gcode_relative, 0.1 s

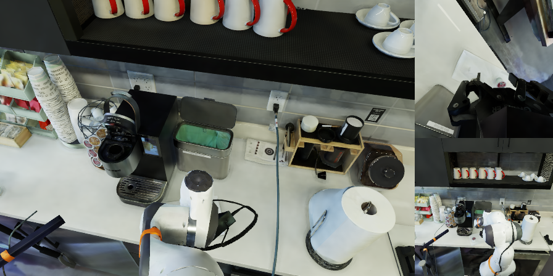R 429 134 136, 3 9 -100, -80 59 3, 81. Camera 94 3 1029, 63 16 -76, 25 -97 1

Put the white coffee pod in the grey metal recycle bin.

G91 G1 X1.6 Y22.8 Z-7.3 A0.9 B-0.8 C3.5 S77.5
